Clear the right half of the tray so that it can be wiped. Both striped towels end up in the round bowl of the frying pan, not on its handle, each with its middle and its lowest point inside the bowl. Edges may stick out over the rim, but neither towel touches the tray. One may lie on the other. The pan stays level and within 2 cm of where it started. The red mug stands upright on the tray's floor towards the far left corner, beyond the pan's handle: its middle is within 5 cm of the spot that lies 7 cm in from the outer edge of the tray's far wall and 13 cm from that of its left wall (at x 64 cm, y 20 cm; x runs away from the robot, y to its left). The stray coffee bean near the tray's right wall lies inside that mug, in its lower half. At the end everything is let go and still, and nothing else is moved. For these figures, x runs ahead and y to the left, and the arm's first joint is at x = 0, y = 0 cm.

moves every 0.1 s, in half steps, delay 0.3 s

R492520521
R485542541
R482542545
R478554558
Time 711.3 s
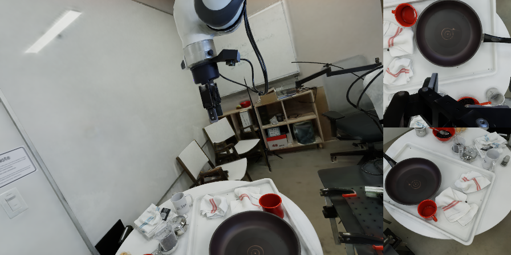C512 R509533386494600494470493405089e628463356

R474558565502500501500
R472564573
R477550562
R476552564504502501500
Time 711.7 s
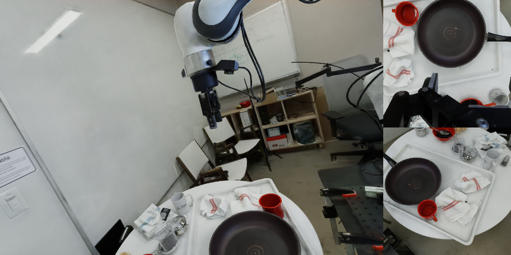C512 R506540392495600493469492405089e624463358

R476554566504504501500
R472558573504506501500
R477548562
R476552566502504499500
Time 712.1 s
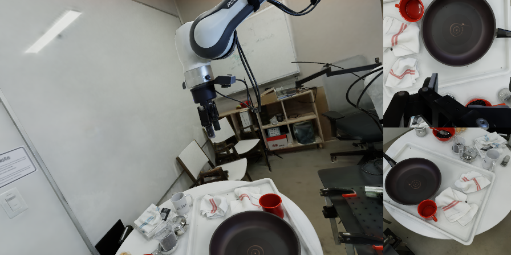C512 R503548400495600494467492406089e618462361

R473552569504506499500
R467556576504506499500
R470544564504506499500
R469548568502506499500
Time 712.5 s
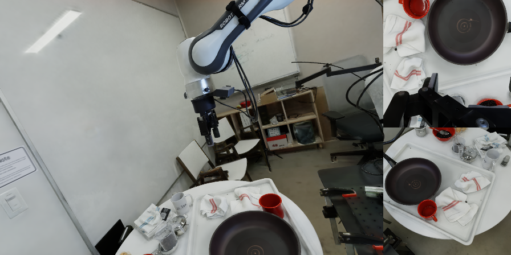C512 R501557408495600494463493407089e611463364

R468550572504506499500
R465556577504508499500
R470546566504506499500
R469550568502508499500
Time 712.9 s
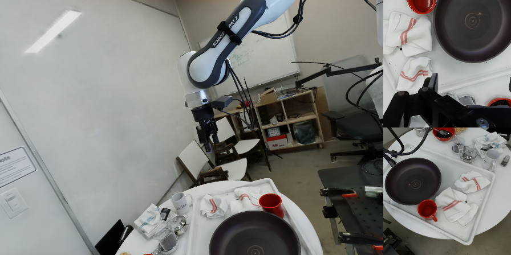C512 R498565416496600495459494409089e603464367

R467552570502510499500
R465558577504512499500
R468548564502510501500
R466552563502510501500
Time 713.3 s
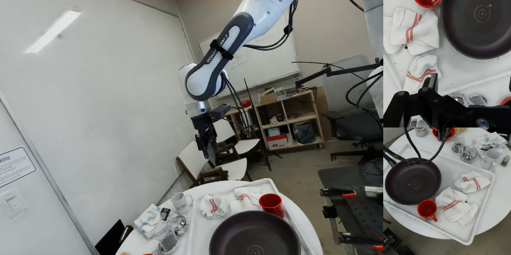C512 R495573424497600496455495411089e596467372

R466556565502512501500
R462562571502514501500
R465550559502514501500
R465554561500514500500
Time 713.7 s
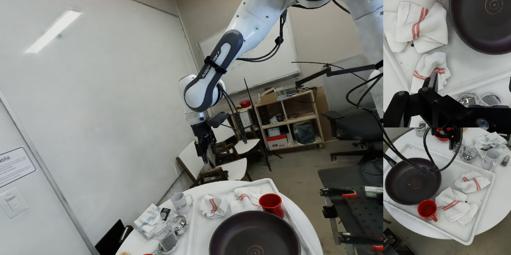C512 R492582432498600497451497413089e588470376

R462558562500514500500
R461564568500516500500
R465554559501514502500
R463560558501514502500
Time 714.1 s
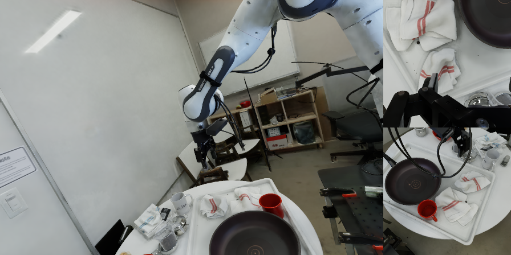C512 R490590440499600498447498415089e581475381

R463562560501514502500
R462568564499514502500
R466556557499512502500
R466562557499512502500
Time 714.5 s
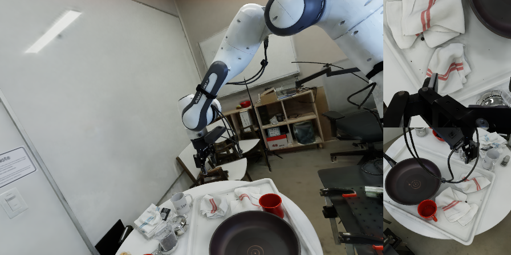C512 R487600447500600499442499418089e574481385

R465566559501512502500
R462574562501512502500
R467562553501510502500
R470568550501510502500
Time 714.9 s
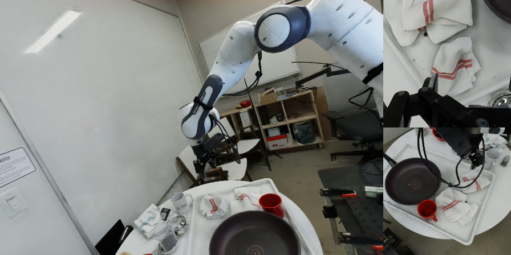C512 R484609454501600499439500421089e568488390

R471566546501510502500
R471564544501510502500
R472558542501510502500
R476544535501508502500
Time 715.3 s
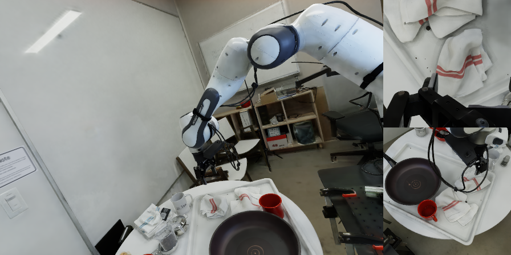C512 R482619459502600499436500423089e563496394

R478536529501506504500
R481530524501504504500
R482526520
R485524517
